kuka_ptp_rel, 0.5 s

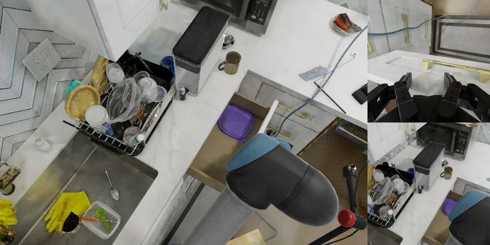R joints -242 -44 115 -183 -76 80, 466 -454 -80, 39 -22 -89, -57 71 -42, 60. Camera 162 31 1048, 42 -15 -90, -35 -94 0

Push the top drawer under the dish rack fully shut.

PTP_REL {A1 5.49, A2 3.45, A3 -3.20, A4 -0.45, A5 10.98, A6 4.83}
GRIP(60.2)
